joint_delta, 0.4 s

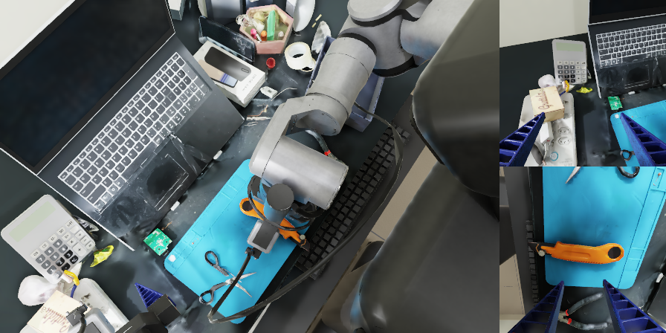R joints -68 -23 74 -111 -56 96 -88, 240 0 83, 4 1 -100, 99 14 4, 54. L joints 26 37 26 -143 55 58 95, 338 318 218, 78 -21 -59, -26 -96 0, 103. Camera 149 219 955, 20 -27 -94, -81 -59 0

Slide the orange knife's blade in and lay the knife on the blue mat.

R455531539545455462475499
